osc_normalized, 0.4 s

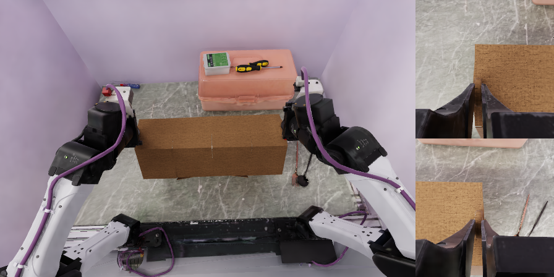R 261 -208 326, 82 2 -57, 2 -100 -1, 9. L 264 241 317, 81 -2 -59, -2 -100 1, 9. Camera -82 22 875, 48 0 -88, -3 -100 -2

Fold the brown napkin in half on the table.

[-0.249, -0.002, -0.158, 0.002, -0.008, -0.005, 1.00, -0.261, 0.003, -0.155, -0.005, -0.012, 0.002, 1.00]
